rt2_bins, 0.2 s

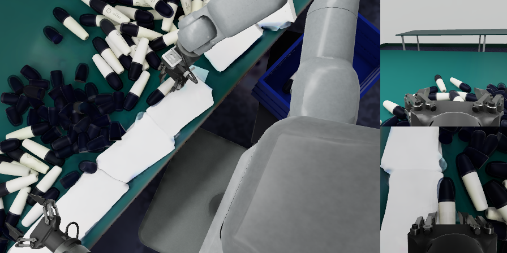R 354 -276 36, 19 30 -94, 93 -37 7, 45. L 530 211 217, 95 -15 -27, -16 -99 -1, 89. Camera 154 -13 1210, 7 -15 -99, -91 -41 0

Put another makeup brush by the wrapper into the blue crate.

0 129 129 125 128 128 128 125 128 128 128 128 128 128 0
